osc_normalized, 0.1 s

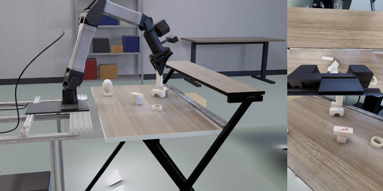R 418 108 117, 48 2 -88, 4 -100 0, 27. Camera 21 -1400 382, 20 95 -24, 98 -21 0

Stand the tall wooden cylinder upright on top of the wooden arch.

[0.000, 0.000, 0.000, 0.000, 0.000, 0.000, 0.41]
